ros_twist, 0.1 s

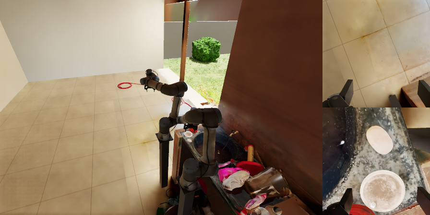R 271 213 70, 0 10 -100, -92 39 4, 87. L -7 815 342, 9 25 -96, 93 -37 -1, 88. Camera -475 -993 1208, 28 81 -51, 95 -32 0

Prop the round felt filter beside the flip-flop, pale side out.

right_twist: {linear: {x: 0.001, y: 0.000, z: -0.009}, angular: {x: -0.05, y: 0.00, z: 0.09}}
right_gripper: {position: 0.088}
left_twist: {linear: {x: 0.000, y: 0.000, z: 0.000}, angular: {x: 0.00, y: 0.00, z: 0.00}}
left_gripper: {position: 0.088}
